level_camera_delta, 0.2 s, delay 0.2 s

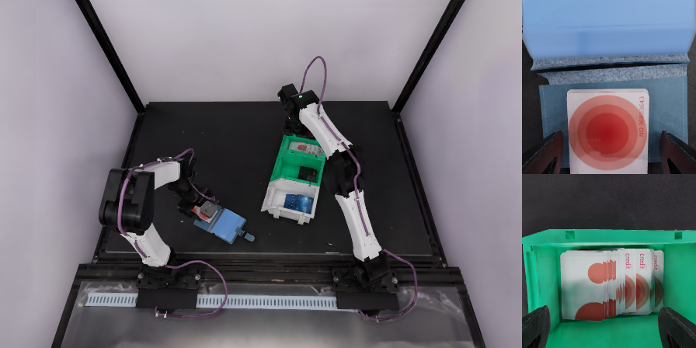R 140 849 679, 20 93 30, 95 -10 -30, 68. L -219 943 414, 30 94 -16, -53 2 -85, 62. Camera 965, -1 86 51, 100 2 0

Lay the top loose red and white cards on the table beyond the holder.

R500500500500500500501 L500506501500499502499
